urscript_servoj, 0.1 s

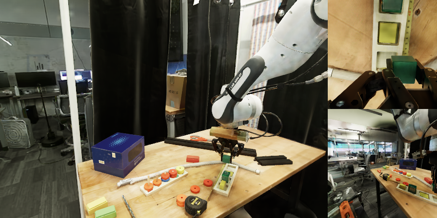R joints -12 8 -14 -136 2 146 45, 454 -225 55, 0 -1 -100, 96 29 -1, 31. Camera 134 472 482, 70 -67 -25, -70 -72 -2
servoj([-0.2036, 0.1449, -0.2476, -2.3806, 0.0417, 2.5396, 0.7894])
rq_move(159)

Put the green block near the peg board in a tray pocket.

servoj([-0.2155, 0.1273, -0.2596, -2.4198, 0.0529, 2.5638, 0.8086])
rq_move(255)
